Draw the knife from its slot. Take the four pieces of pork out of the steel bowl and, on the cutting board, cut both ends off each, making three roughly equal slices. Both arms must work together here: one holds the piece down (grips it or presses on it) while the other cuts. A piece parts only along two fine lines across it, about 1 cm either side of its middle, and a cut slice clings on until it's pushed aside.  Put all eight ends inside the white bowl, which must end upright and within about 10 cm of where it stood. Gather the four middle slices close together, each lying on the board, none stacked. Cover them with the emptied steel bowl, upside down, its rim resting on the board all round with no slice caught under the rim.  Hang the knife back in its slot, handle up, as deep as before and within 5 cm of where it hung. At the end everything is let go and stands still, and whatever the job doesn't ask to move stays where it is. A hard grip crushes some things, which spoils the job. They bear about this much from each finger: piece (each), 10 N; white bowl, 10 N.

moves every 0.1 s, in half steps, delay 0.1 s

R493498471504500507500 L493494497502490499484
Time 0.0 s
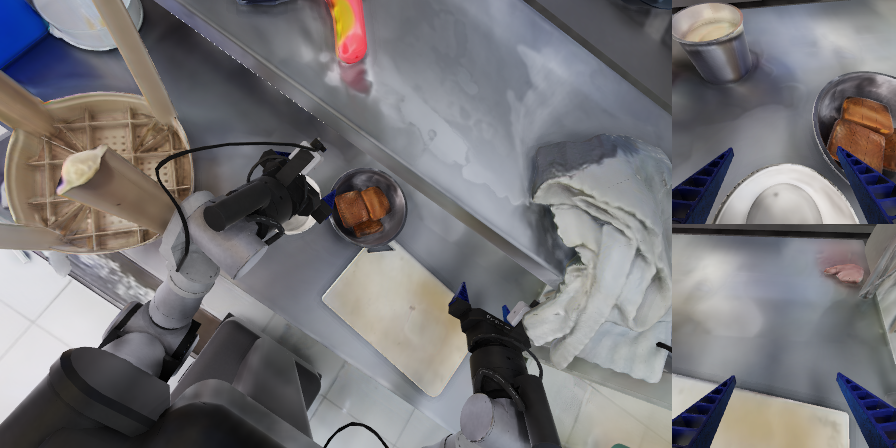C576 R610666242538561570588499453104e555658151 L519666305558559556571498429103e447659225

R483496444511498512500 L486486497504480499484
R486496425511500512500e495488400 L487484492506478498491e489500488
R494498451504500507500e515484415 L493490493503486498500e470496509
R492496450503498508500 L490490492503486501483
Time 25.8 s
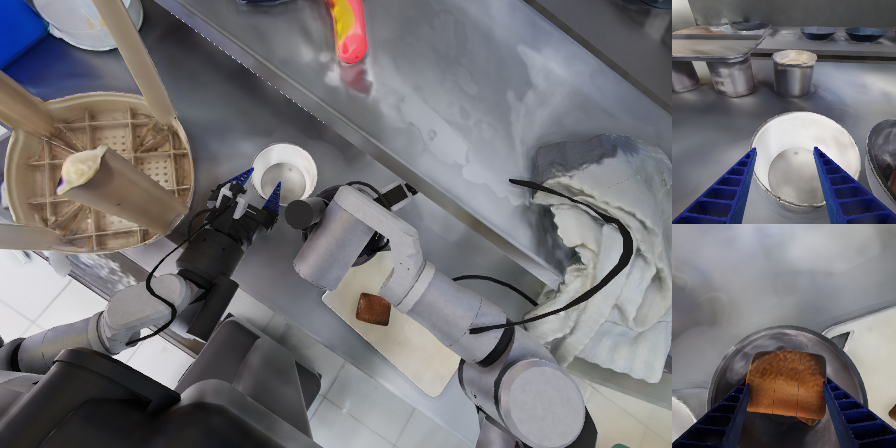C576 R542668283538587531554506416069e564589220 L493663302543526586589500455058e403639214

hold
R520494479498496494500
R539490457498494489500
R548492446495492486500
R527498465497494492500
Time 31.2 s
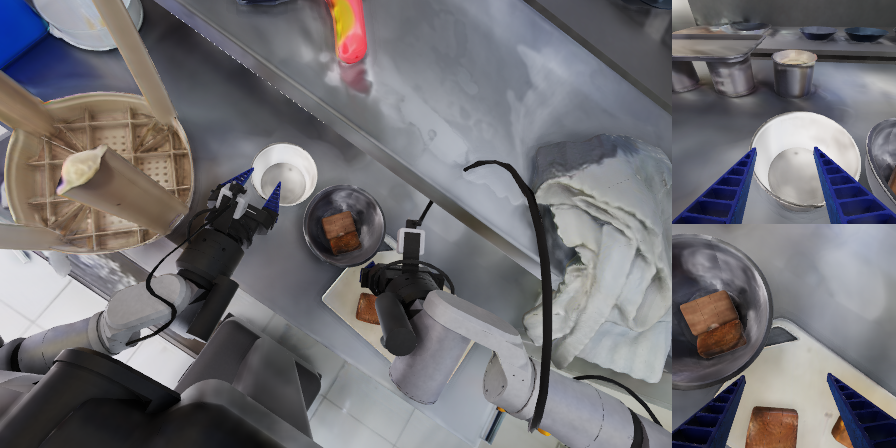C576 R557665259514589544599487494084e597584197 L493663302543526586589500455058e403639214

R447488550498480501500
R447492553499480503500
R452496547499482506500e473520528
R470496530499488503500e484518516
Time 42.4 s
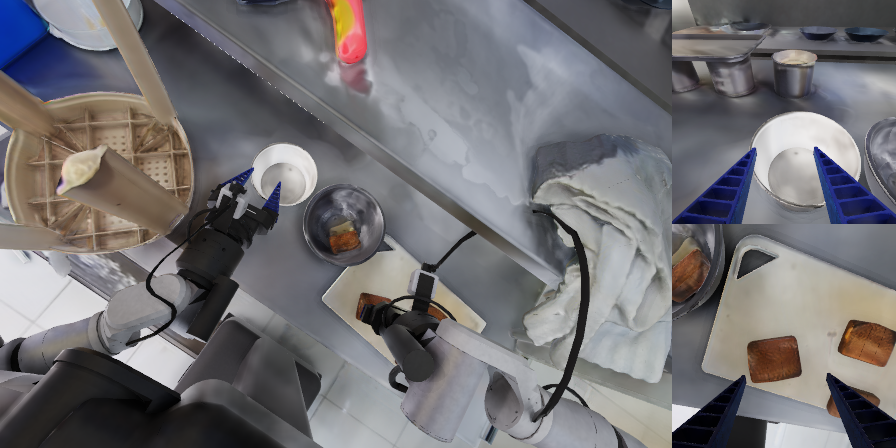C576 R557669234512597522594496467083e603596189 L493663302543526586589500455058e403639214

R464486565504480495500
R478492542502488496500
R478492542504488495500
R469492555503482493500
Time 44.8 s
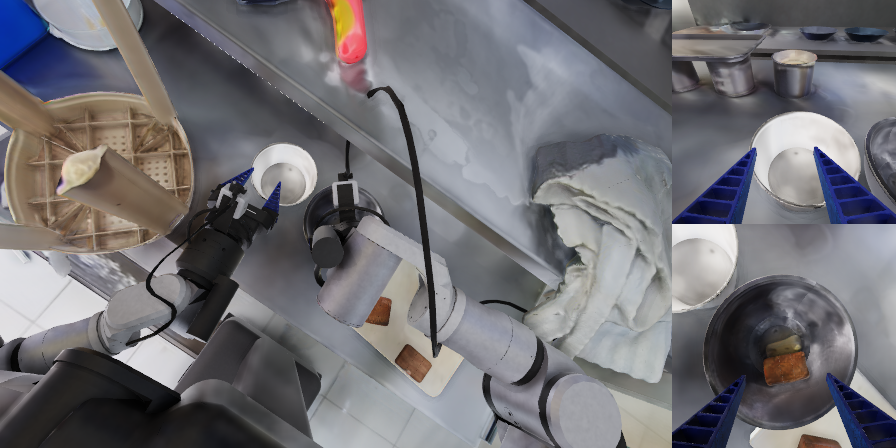C576 R534667274510593535598485510083e576592215 L493663302543526586589500455058e403639214

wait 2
R504530502499496503500
R508560502498494504500
R511554495
R511546495492496503500
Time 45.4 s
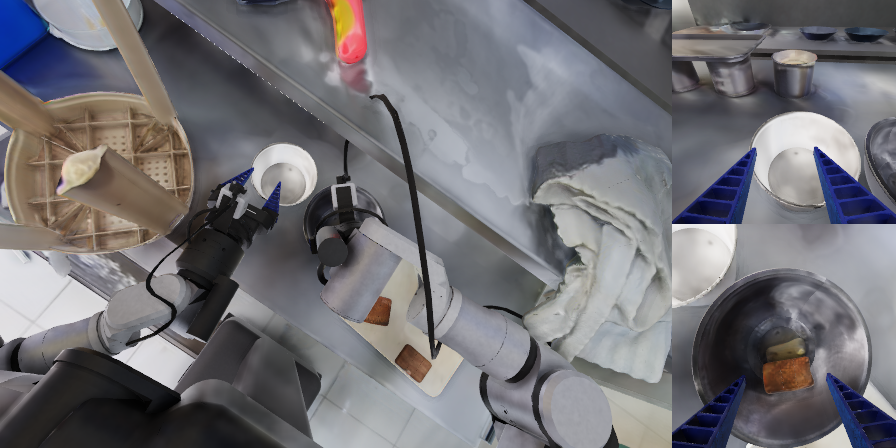C576 R535674275508593535598487513083e577596214 L493663302543526586589500455058e403639214

R508554497487492506500
R510552490476496504500
R508536487470498501500
R508526490467498501500
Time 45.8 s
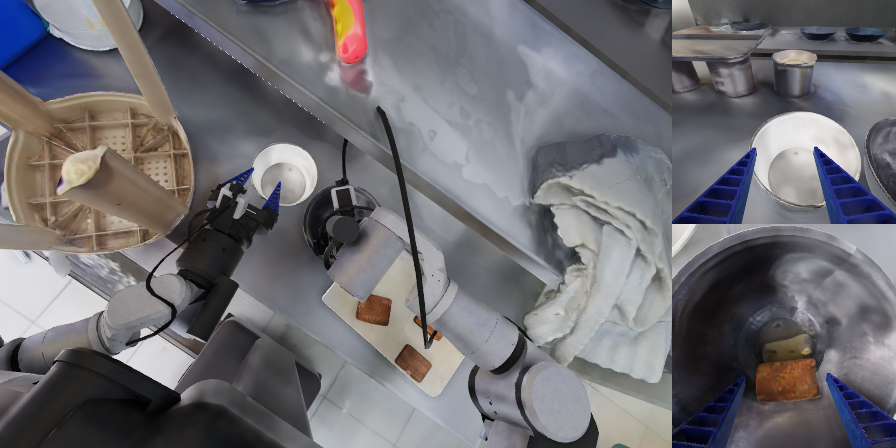C576 R536684273504597523598491520083e574600215 L493663302543526586589500455058e403639214

R507524493467498501500
R504516499481502501495
R501508502496504501495
R501504497500500500495
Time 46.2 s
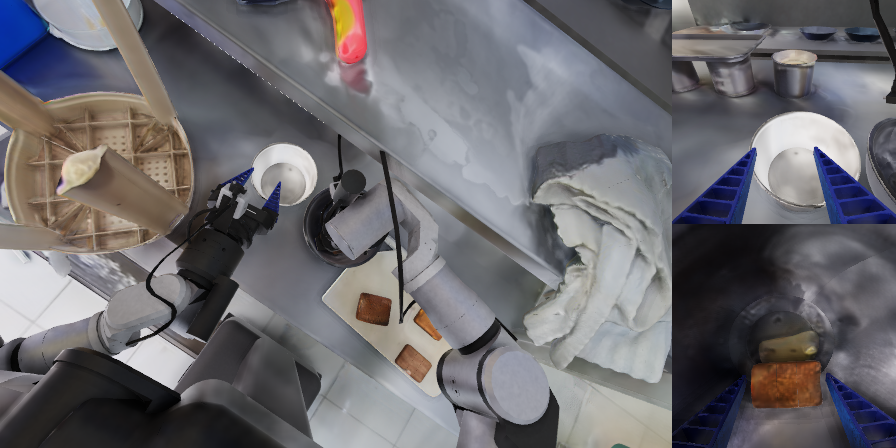C576 R537687272504600506597495522081e565602218 L493663302543526586589500455058e403639214

R499504498500500500495
R501502497500500500495
R502502499499502498495
R502502499499500498495
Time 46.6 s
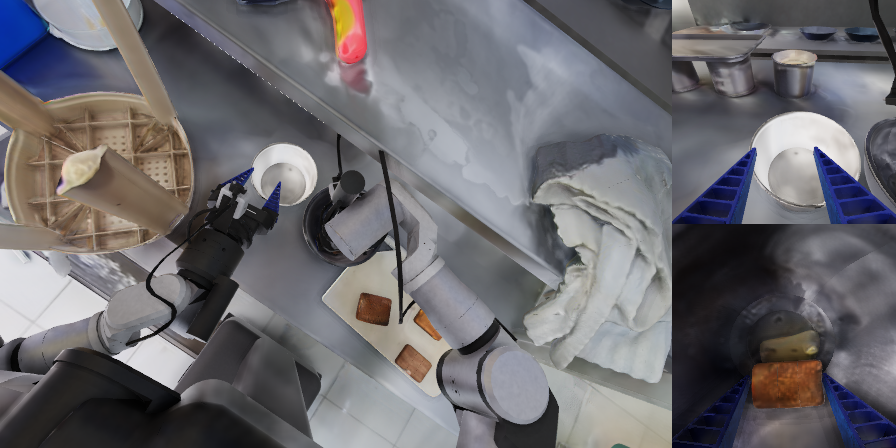C576 R537688272503600506597495523074e565602218 L493663302543526586589500455058e403639214

R502502499500500500495
R502500499500500500495
R503500501500500500495
R500500500500500500495
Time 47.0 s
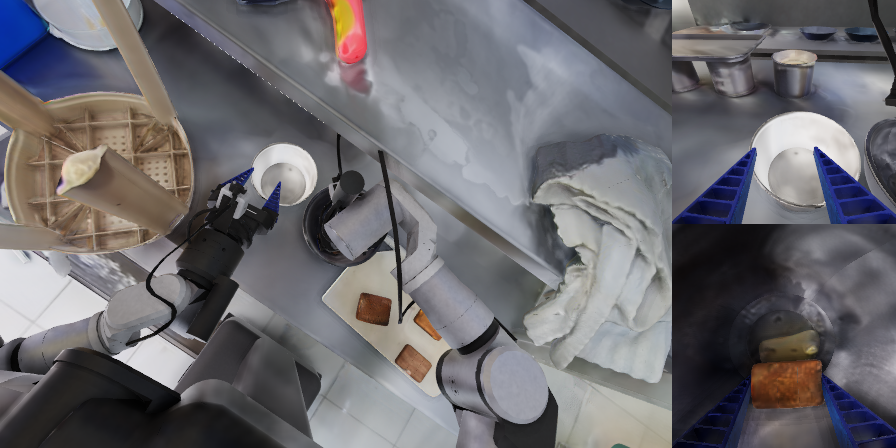C576 R537688272504600506597495523068e565602218 L493663302543526586589500455058e403639214

R500500500500500500495
R500500500500500500495
R500500500500500500495
R500500500500500500495
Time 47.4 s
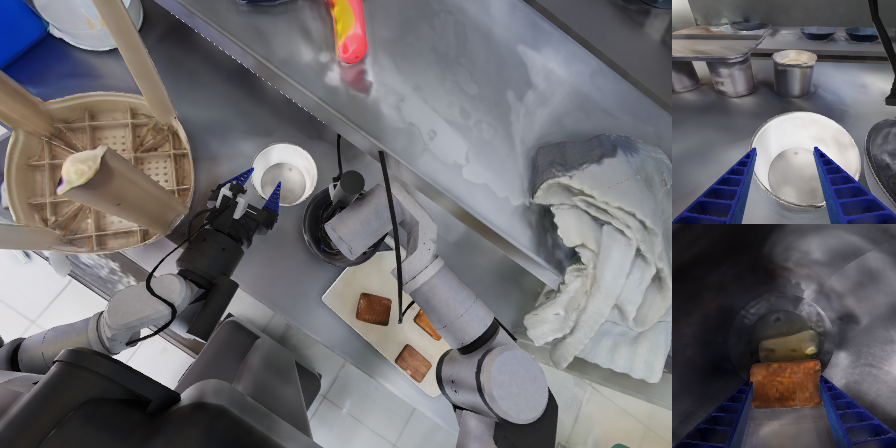C576 R537688272504600506597495523063e565602218 L493663302543526586589500455058e403639214

R500500500500500500495
R500500500500500500508
R498488504513502501500
R497476509527504501500
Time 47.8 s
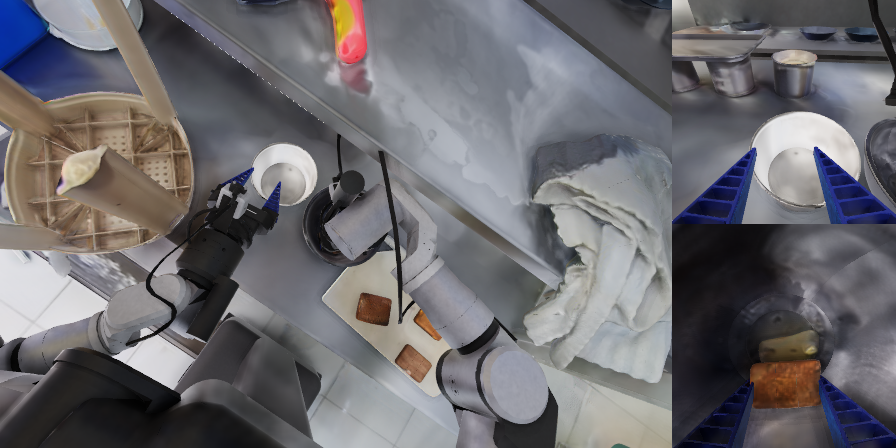C576 R537688272504600508597495522062e566602218 L493663302543526586589500455058e403639214

R494472509533502499500
R489472505533502499500
R488458503524500500500
R491446504517500500500
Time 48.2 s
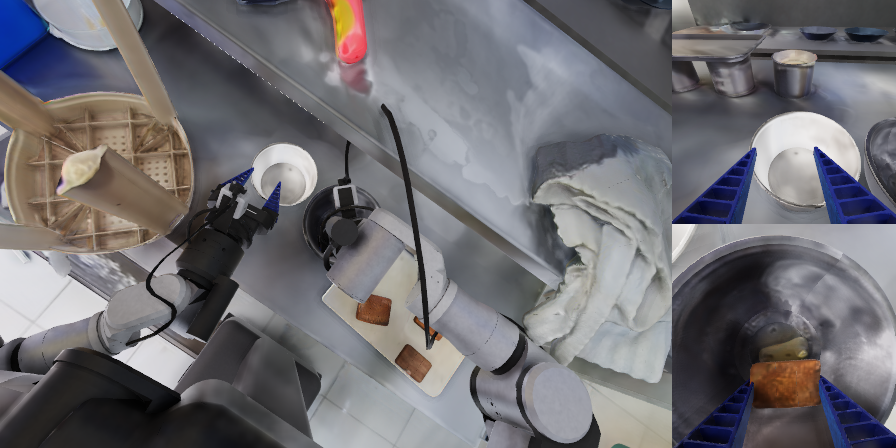C576 R536682274505595529598490516062e576599214 L493663302543526586589500455058e403639214

R490426510514500500500
R490416510510500500500
R490446507e503486501
R496482505e500504500
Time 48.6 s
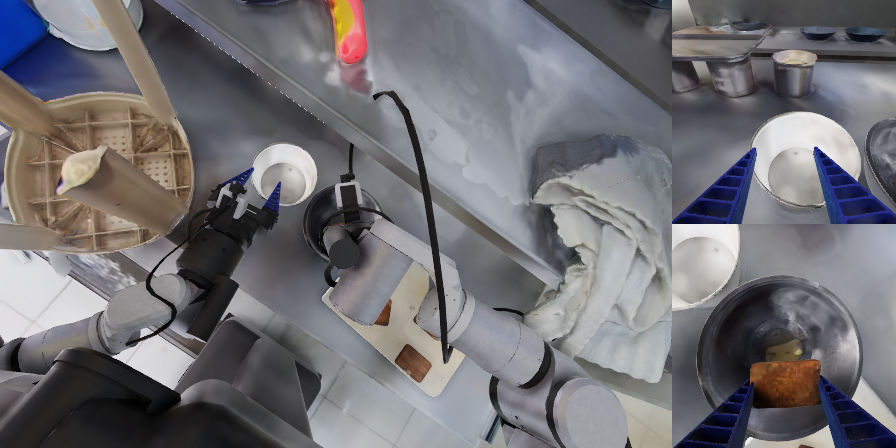C576 R535668276505593537598489514062e579593213 L493663302543526586589500455058e403639214

hold
hold
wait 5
R518494476500508500500
R535488452499516498500
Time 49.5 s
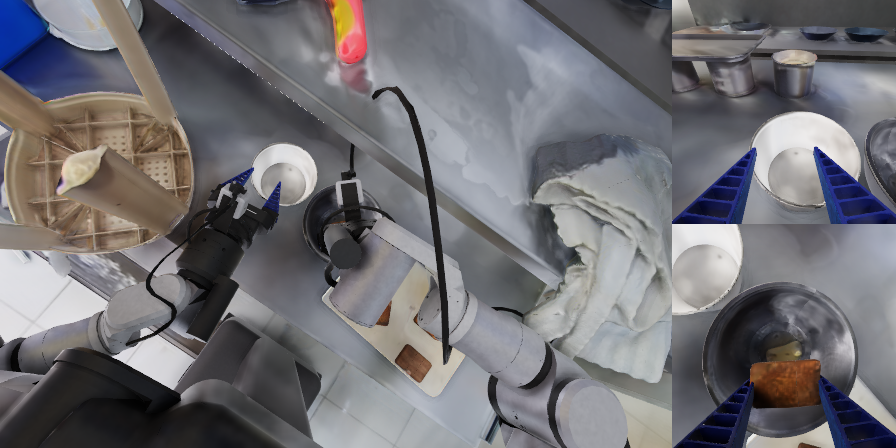C576 R535667275505592538598489513062e580593212 L493663302543526586589500455058e403639214

R547486441497518499500
R526492463498510501500
R529498464500512500500
R537498451500516500500
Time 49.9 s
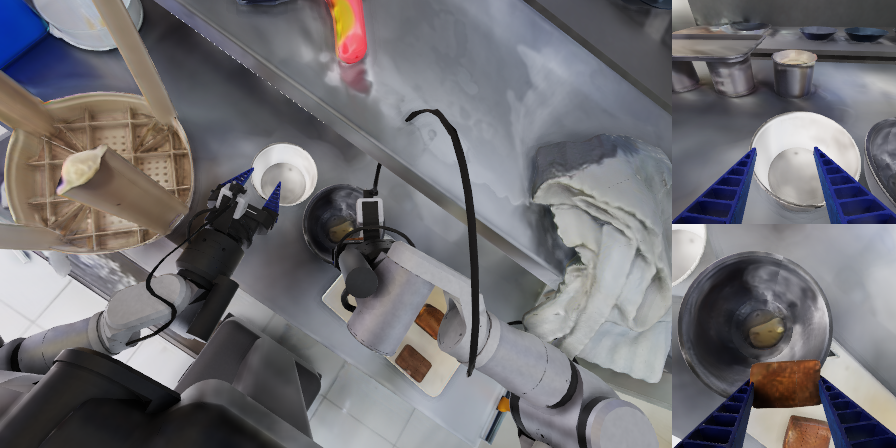C576 R542665266509593536599489503062e587592208 L493663302543526586589500455058e403639214

R548498443500518500500
R527500462498512501500e525508476
R529506464498512501500e525512473
R539508454501518502500
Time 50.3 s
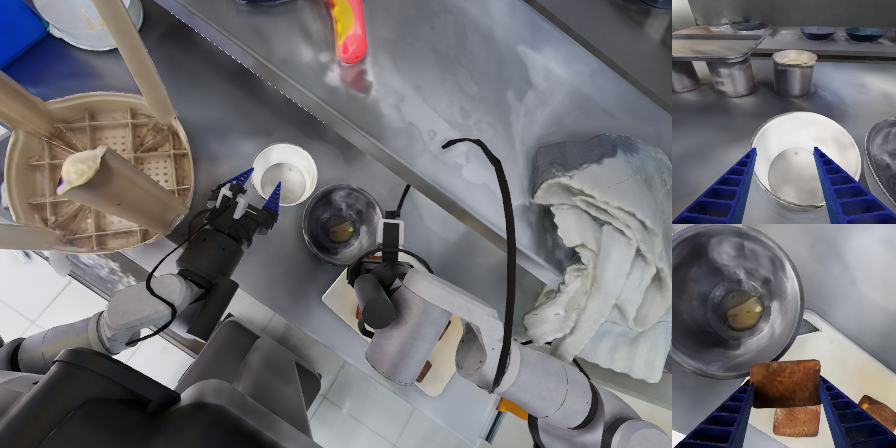C576 R549665257513593534599489492062e593592202 L493663302543526586589500455058e403639214

R550510445501520502500
R529508464499512503500
R529508464499512503500
R539510454501518504500
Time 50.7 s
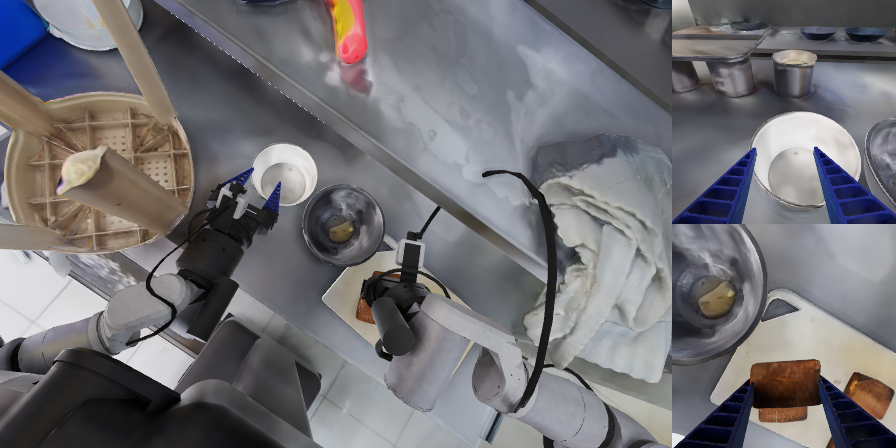C576 R556667248515593533598491481062e599594194 L493663302543526586589500455058e403639214

R550514445501522504500
R530508465501514502500
R529508464499514503500
R541510453501518504500
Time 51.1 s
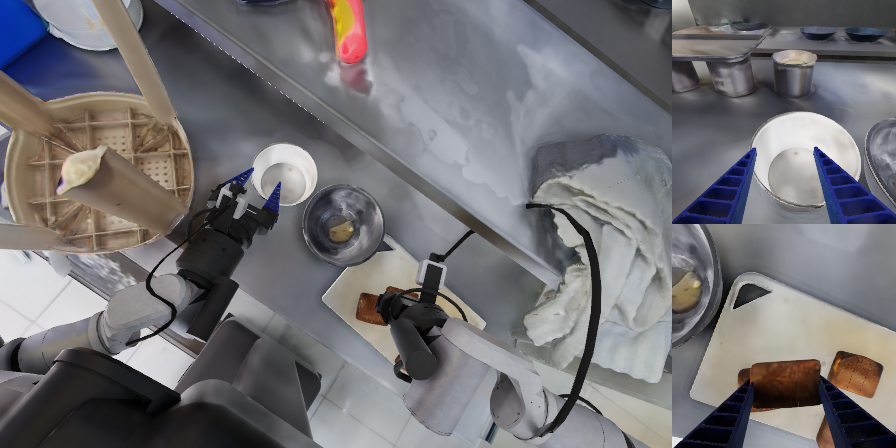C576 R564669240517593531595493469062e605594185 L493663302543526586589500455058e403639214

R551512444499522506500
R530506465499514503500
R530508465499514503500
R539512454499518503500
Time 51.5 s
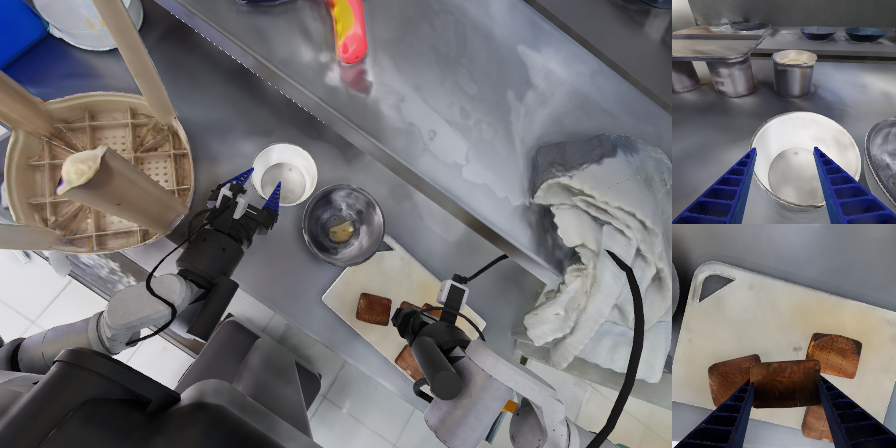C576 R571671231518594529590496457062e609593174 L493663302543526586589500455058e403639214

R551516444498522504500
R528510467499514503500
R530510465499514503500
R537514455501518504500
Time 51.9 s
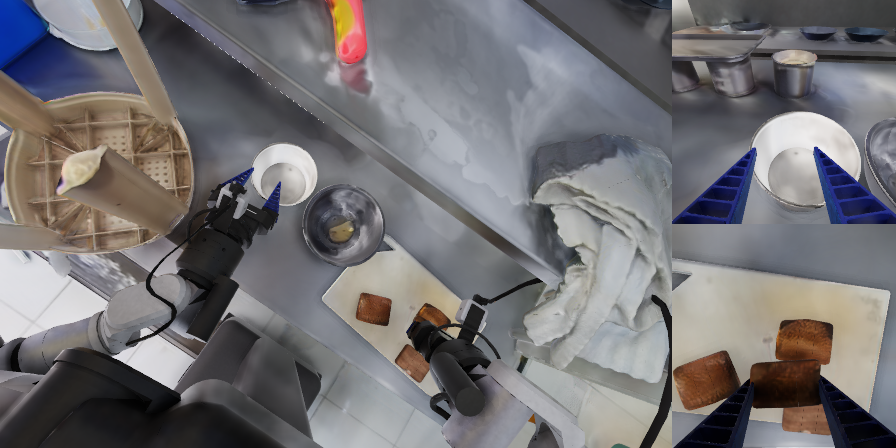C576 R579673223519595526585498447062e612592163 L493663302543526586589500455058e403639214

R550520442499522503500e505494422
R529512464499512503500e502500453
R524522467499512503500
R530536463501514502500
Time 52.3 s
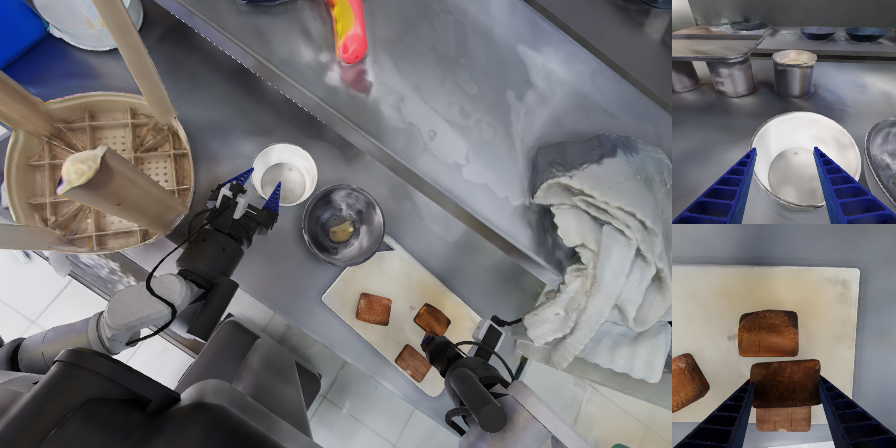C576 R586676215520595524578500437062e613591152 L493663302543526586589500455058e403639214

R526534460498512501500
R510538479497506502500
R504548495
R498534494498502501517
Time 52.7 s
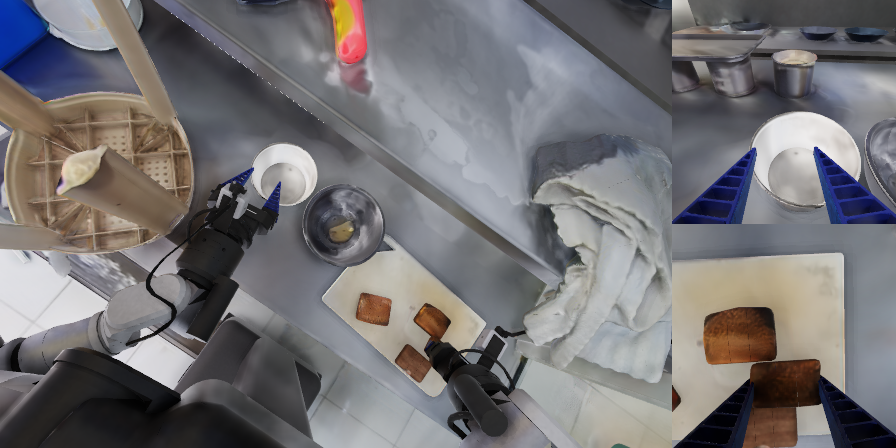C576 R591684210521595523574500433062e612591147 L493663302543526586589500455058e403639214

R498512494498502501517
R500502500500500500510
hold
hold
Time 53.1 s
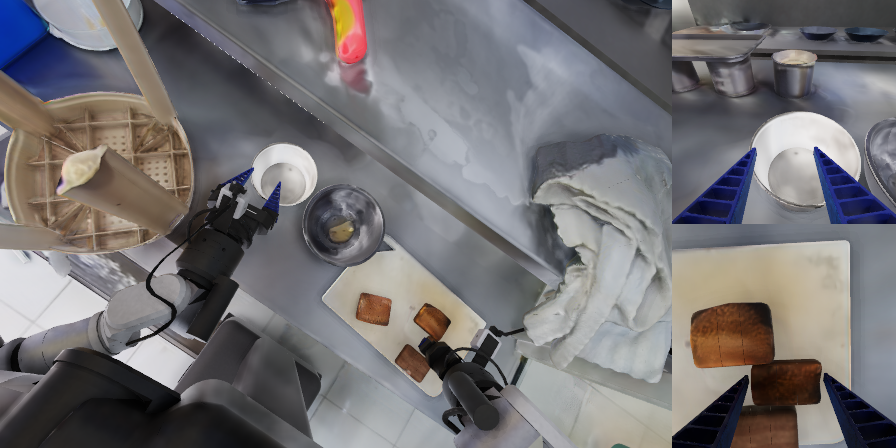C576 R590686210521595523574500433077e612593147 L493663302543526586589500455058e403639214

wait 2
R501466497
R499432498
R503422505503500498495
R502432506502500499495
R502462503502498499495
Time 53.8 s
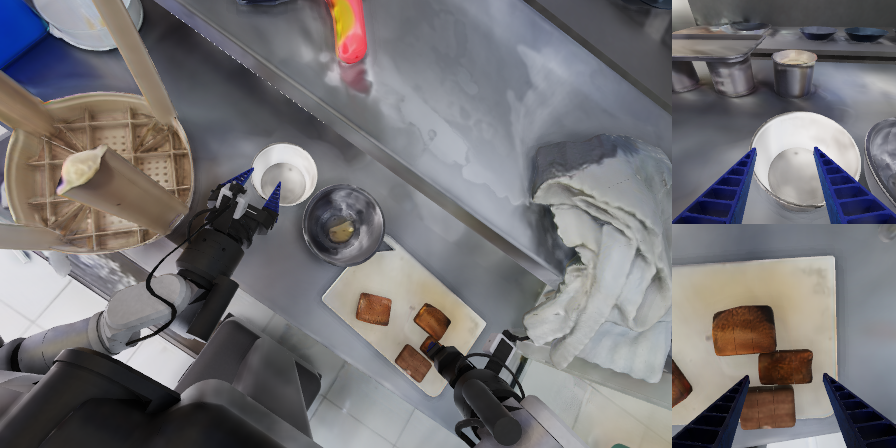C576 R590675209520595522573500432075e612587146 L493663302543526586589500455058e403639214

R503486505502498499495
R502498499500500500495
R500500500500500500495
R500500500500500500495
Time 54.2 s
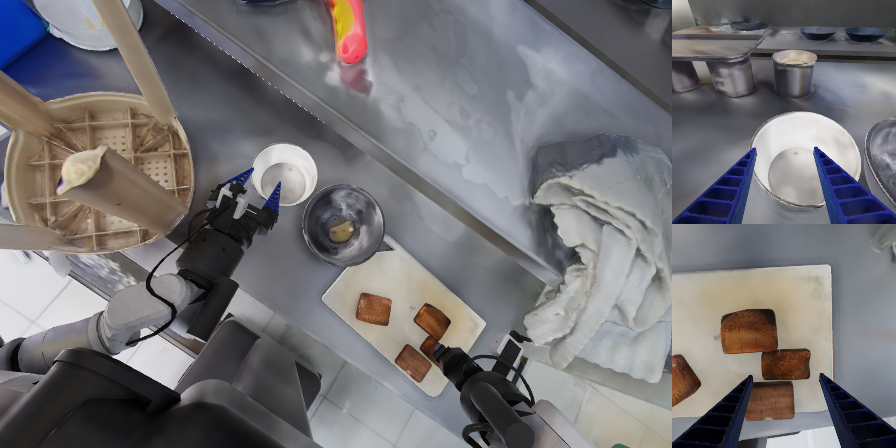C576 R590672210520595523574500433068e612585145 L493663302543526586589500455058e403639214

R502500499500500500495
R502500499500500500495
hold
hold
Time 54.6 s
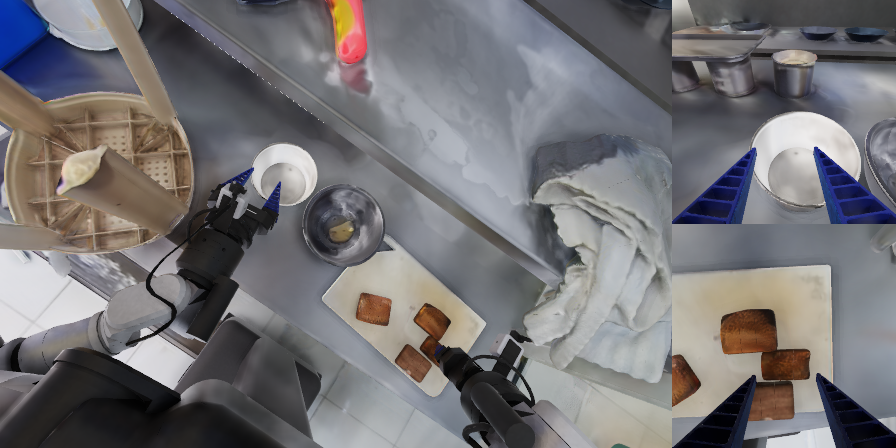C576 R590672210520595523574501433062e612584145 L493663302543526586589500455058e403639214

hold
hold
R498500501e500502500
R497498502e500504500
R493498504501496502500e502508499
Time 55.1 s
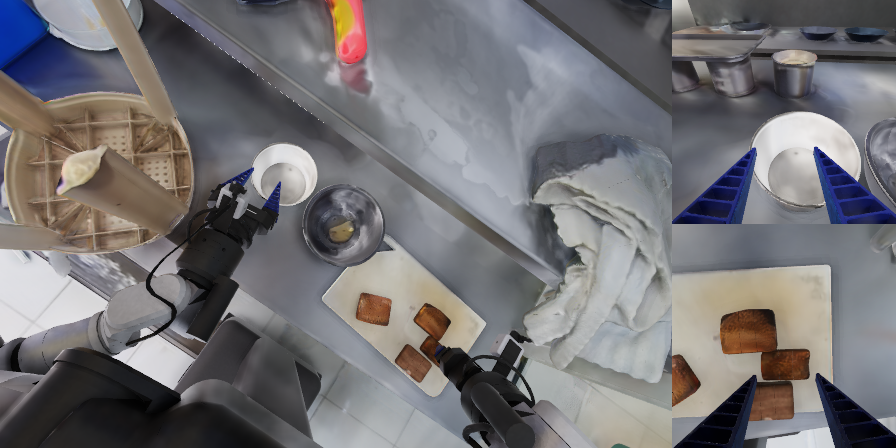C576 R590672210520595523574500433061e612585145 L493663302543526586589500455058e403639214

R488498508501494504500e501512497
R485498510502494506500e501516497
R486498515504492507500e501520494
R485496513503490508500e499524491
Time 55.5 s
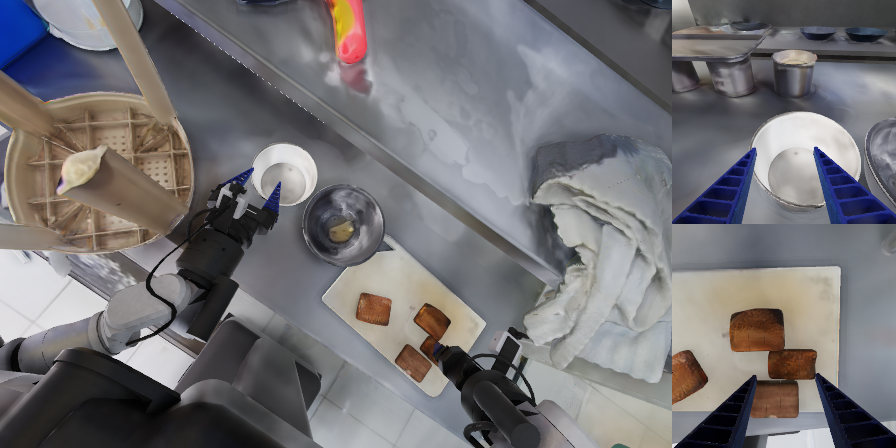C576 R589671211517595525577503436061e612587144 L493663302543526586589500455058e403639214

R483494514503490508500e499526491
R485492517506492508500e498528489
R487492516507492510500e496530483
R492490513507492510500e494532480
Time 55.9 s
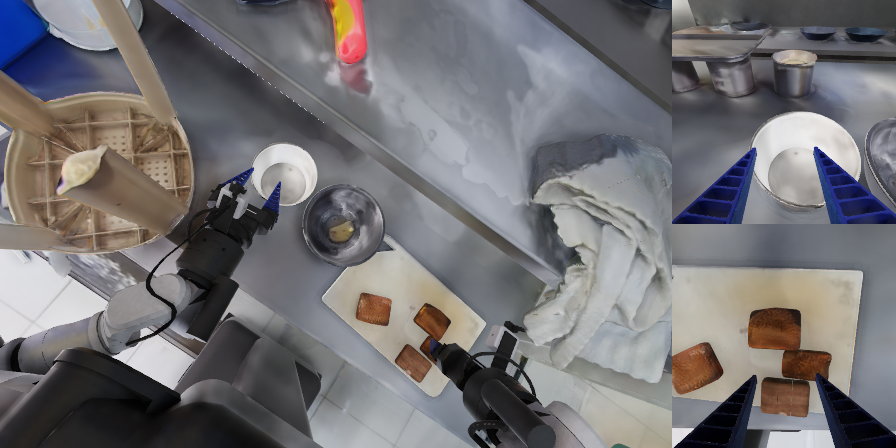C576 R586670215509595529581510442061e612592141 L493663302543526586589500455058e403639214

R496488512508492509500e492534477
R502484511508494509500e489534473
R507484507507496507500e487534470
R515482504509498506500e485532467
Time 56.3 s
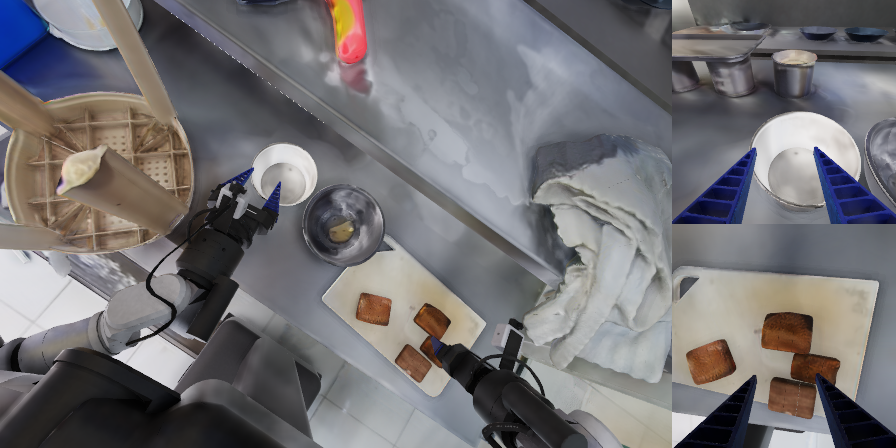C576 R585667217502594535584517448061e610599136 L493663302543526586589500455058e403639214

R521482498511498505500e481532457
R530480491511500505500e477528452
R536480483509502503500e474524450
R545480477510504500500e472520449
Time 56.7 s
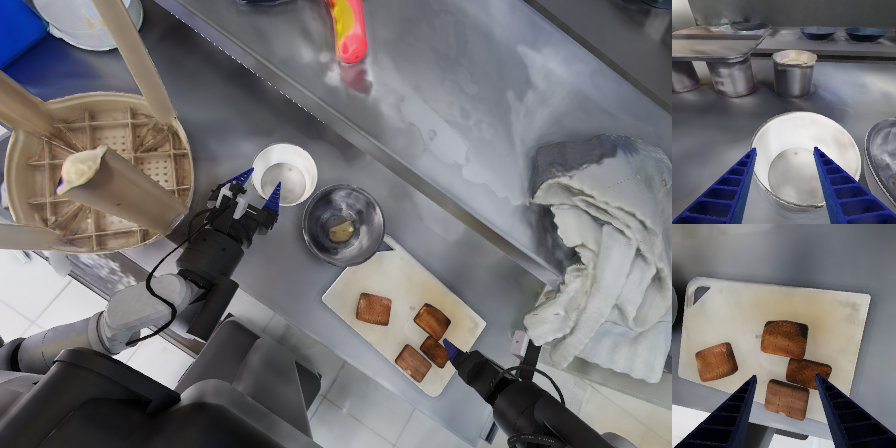C576 R590663216498591541584523452061e606605128 L493663302543526586589500455058e403639214

R549480469509504499500e470518448
R556480462508506497500e467512448
R560478452507506496500e464506447
R559478445504506492500e462502448
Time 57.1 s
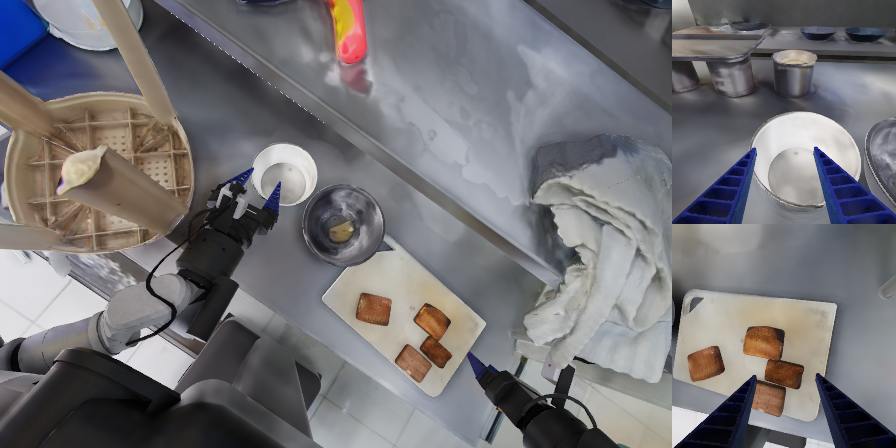C576 R601659209501588547584525452061e600607117 L493663302543526586589500455058e403639214

R561476440502508492500e462498451
R558476436500508490500e461494454
R558474432499508488500e459490453
R551474429499508488500e460486455
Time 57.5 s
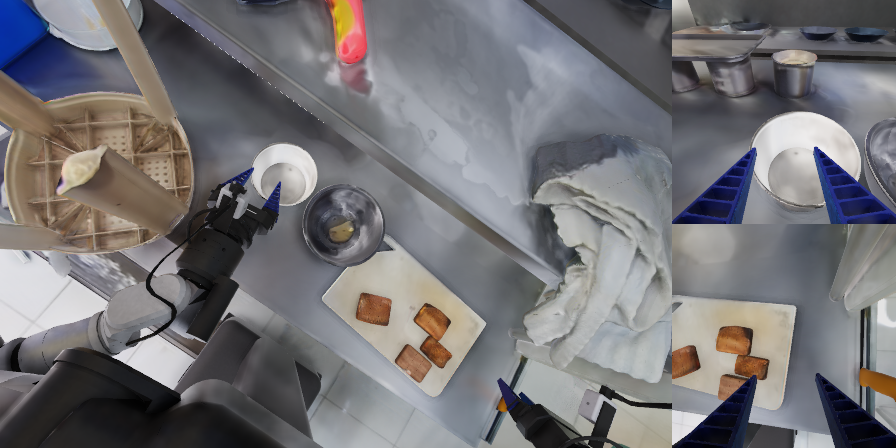C576 R613654197509587548584519449061e592607107 L493663302543526586589500455058e403639214

R549472430498508487500e459482458
R543472432497506488500e464480464
R538472435495506489500e466480468
R533474439495506489500e468482474
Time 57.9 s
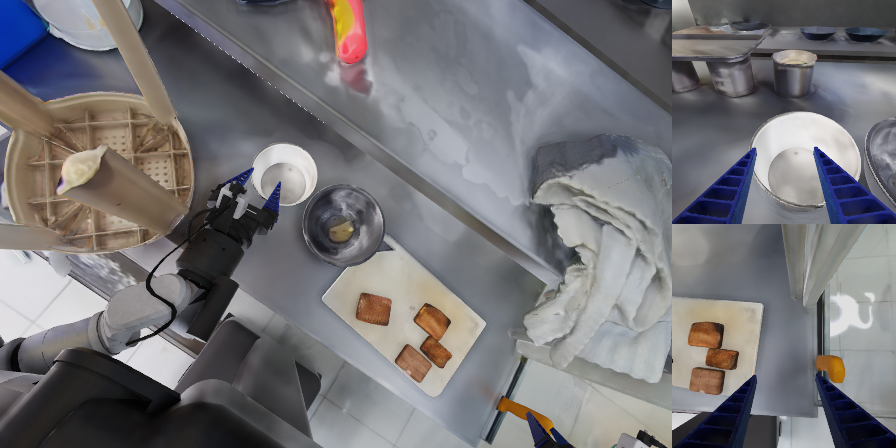C576 R622648183519587546583510446061e584603099 L493663302543526586589500455058e403639214

R526476446495504489500e470484477
R521478452496504491500e475484481
R516482463496502493500e480486485
R511486473e486490490
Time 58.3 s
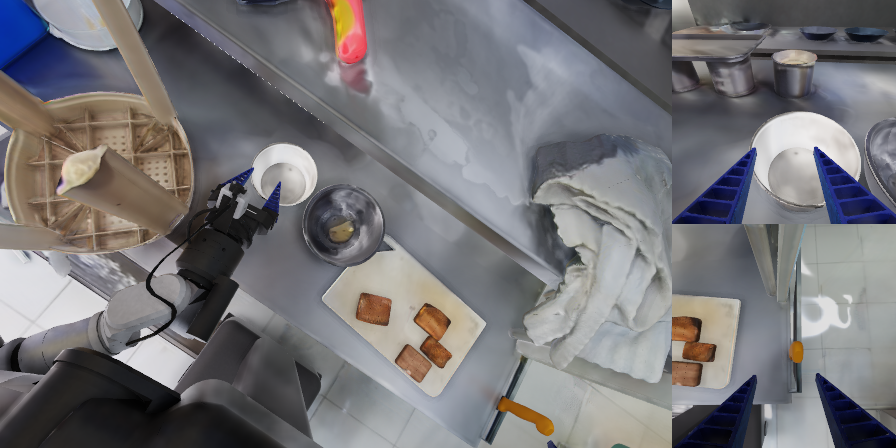C576 R628643173527587542583502444061e579599095 L493663302543526586589500455058e403639214

R506492484e491494494
R503498493e495500496
hold
hold
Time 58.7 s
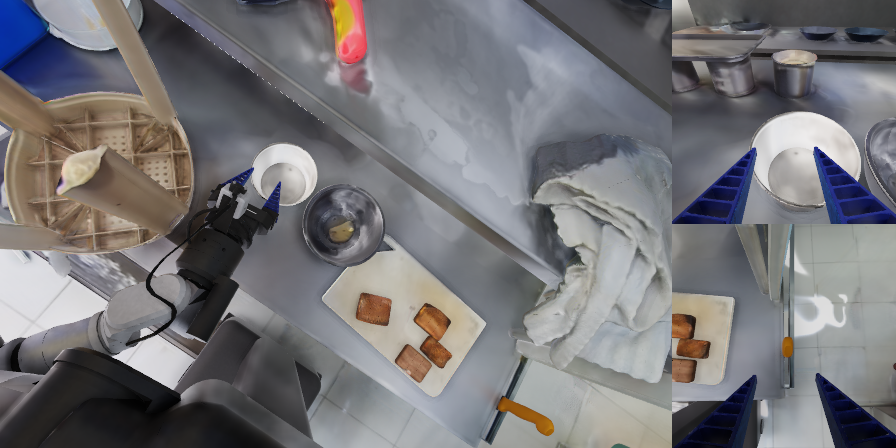C576 R629642171527587541583501444061e579598094 L493663302543526586589500455058e403639214

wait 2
R503530505491502504493
R506558513484500508493
R505558514485498510500
R506560513485500513494
R507566514482500512494
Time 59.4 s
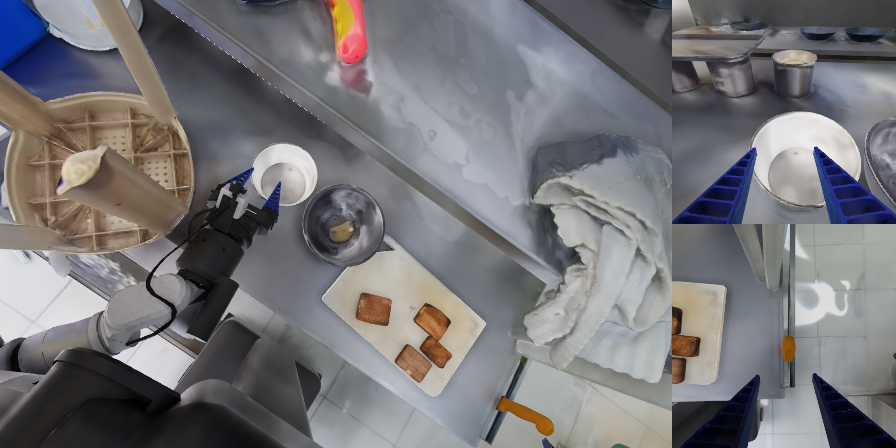C576 R630652173522592533583500444054e584594098 L493663302543526586589500455058e403639214

R505558511483500511500
R507554510487500509500
R507552510488500508500
R504546507490500507500
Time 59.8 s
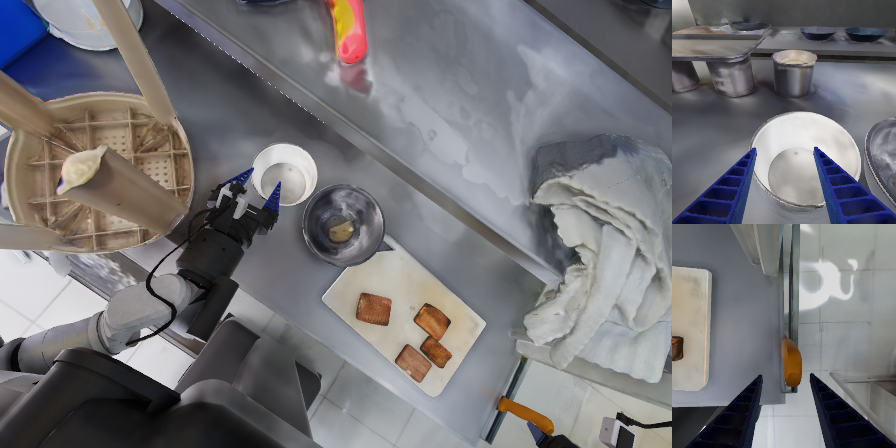C576 R631663175515596523583500444050e593587105 L493663302543526586589500455058e403639214

R503532505493500504500
R502526503
R502524503497502502500
R502522503
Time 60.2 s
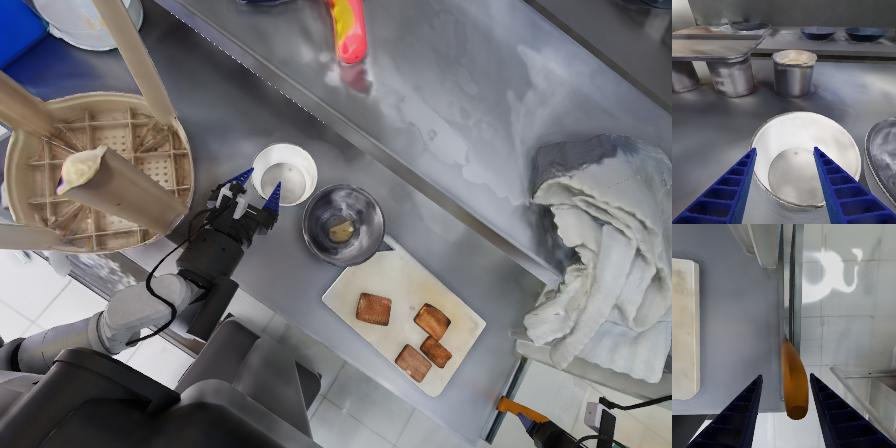C576 R632670176513597519582500443050e597583110 L493663302543526586589500455058e403639214

R502516503
R501514502
R501512502498500501500
R501512502
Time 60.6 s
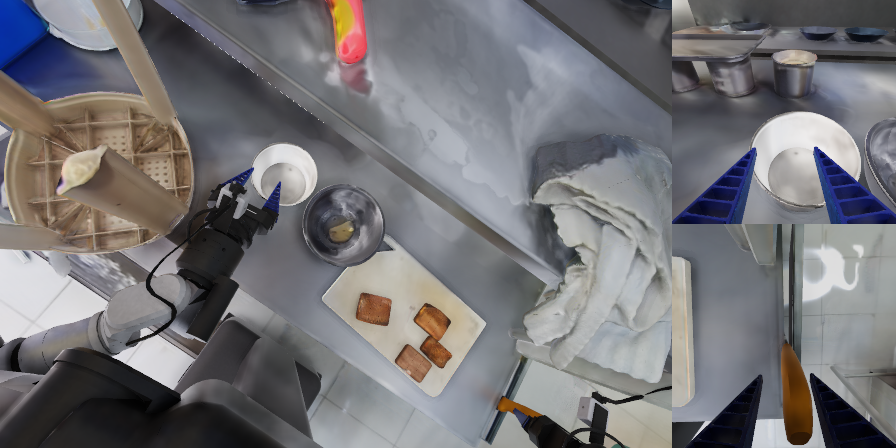C576 R633674177512598518582500443050e599581113 L493663302543526586589500455058e403639214

R501512502
R501510502
R499504503498500501460
R499500503498500501460
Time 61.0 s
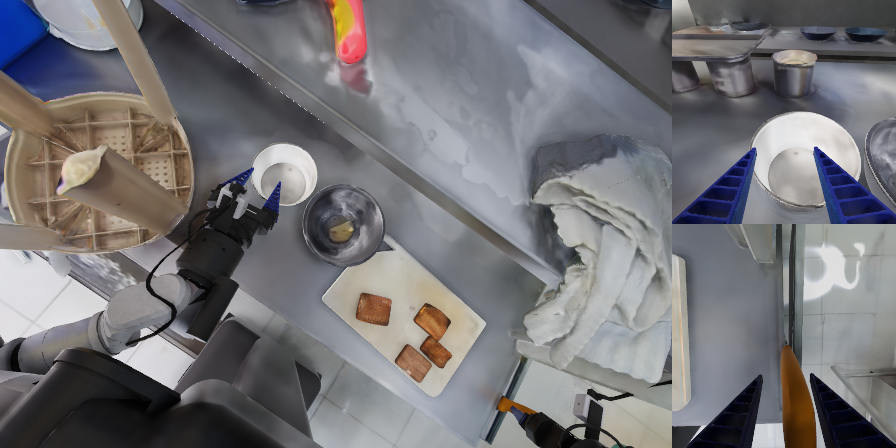C576 R633676177512598517582500443043e600579115 L493663302543526586589500455058e403639214

R501500502500500500464
R500500500500500500482
R500500500500500500481
R500500500500500500481
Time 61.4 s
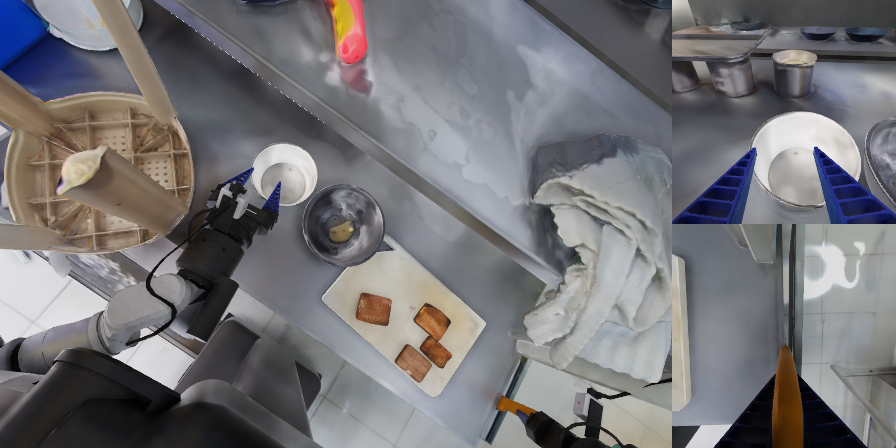C576 R633676177511598517582500443019e600579115 L493663302543526586589500455058e403639214

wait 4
R496472493503500498490
R491442487507500496490
R493444493507500496490
R489446488508498494490
R483440478512498492490
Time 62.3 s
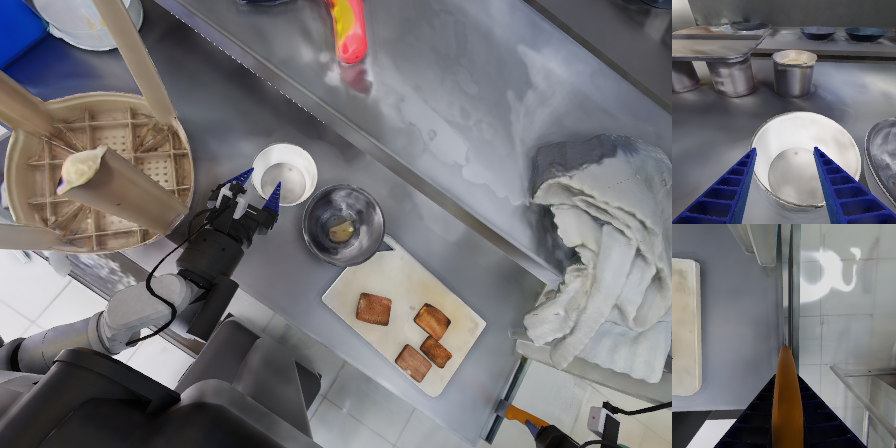C576 R631667175514597520582500443019e595585107 L493663302543526586589500455058e403639214

R488450482510500493490
R487452480512500492490
R478446471515500490490
R479456473510500490490
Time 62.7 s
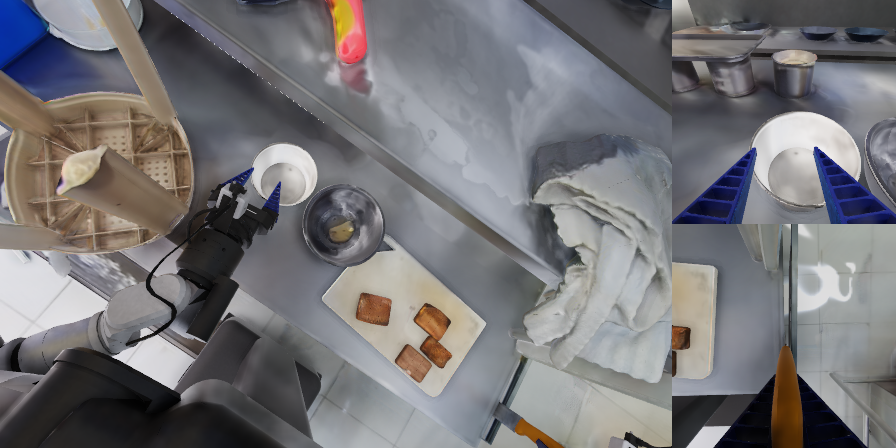C576 R628656170518594528582501443019e585593099 L493663302543526586589500455058e403639214

R479456473512500489490
R476448465515498490490
R481458469512500492490
R480458470512500489490
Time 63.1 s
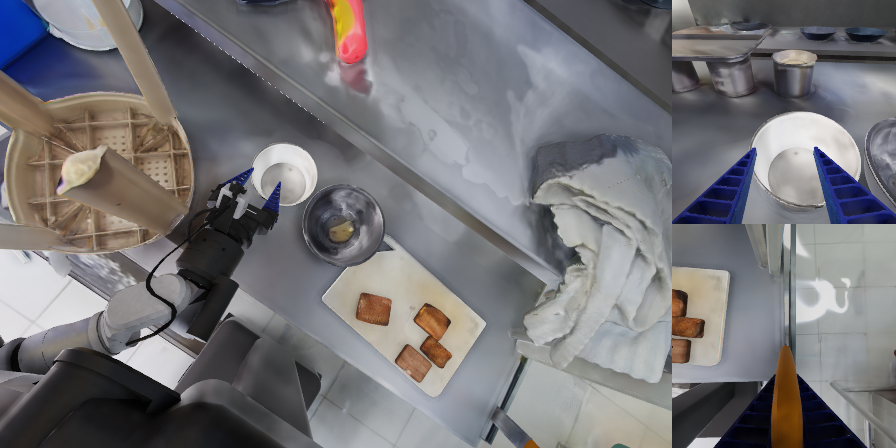C576 R623647163524590536583501444019e572600091 L493663302543526586589500455058e403639214

R473454460515500487490
R479462466515502490490
R479460466515502490490
R473454460515500487490e417516488
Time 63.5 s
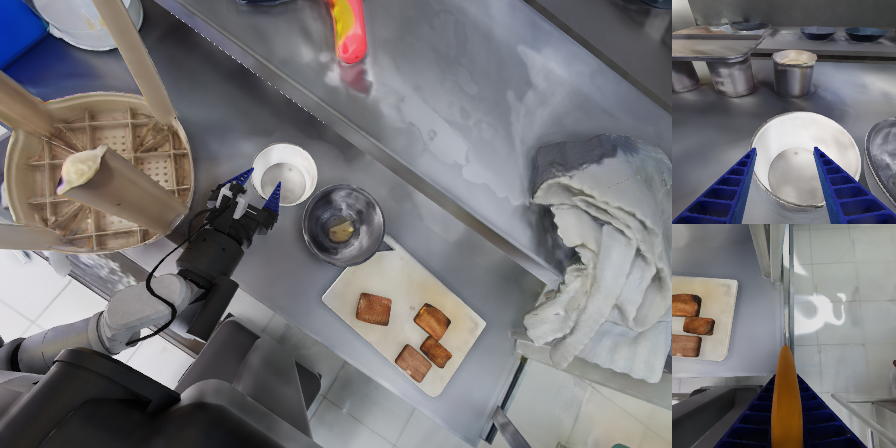C576 R618639157530584546583501444019e558607088 L493663302543526586589500455058e403639214

R478462464512502489490e427504492
R477464462515502490490
R474460457518500488490
R479466461515502490490
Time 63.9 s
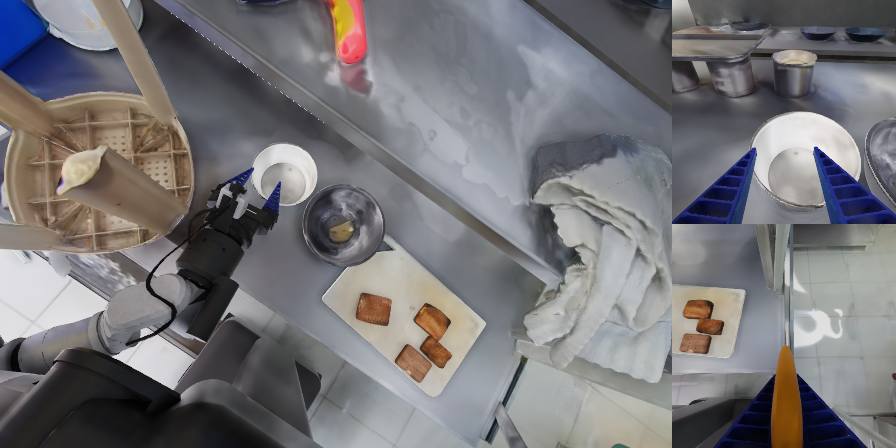C576 R613631149536576554583500444019e544610087 L493663302543526586589500455058e403639214

R477458470515502490490e440496504
R473446470517500489490e435484503
R483466478509502496490
R495478518499502503490
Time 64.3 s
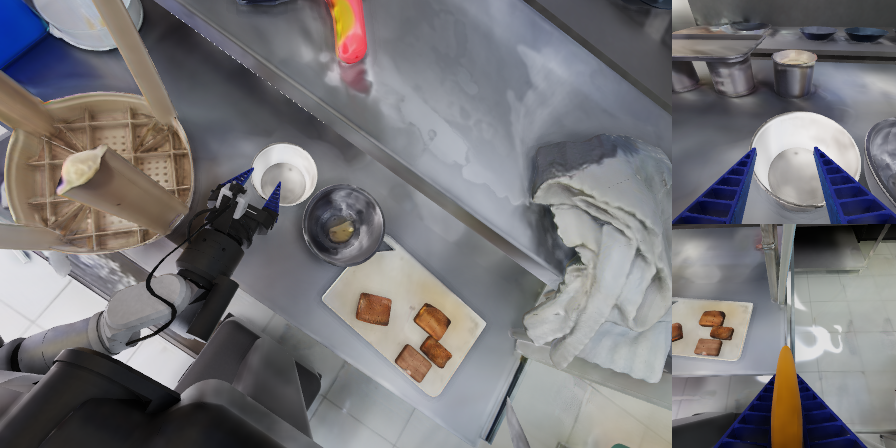C576 R608623143541567562583501444019e533611088 L493663302543526586589500455058e403639214

R495476554497498509490
R493472565496494508490e531428479
R497476563496496508490e532432483
R498482564496496508490
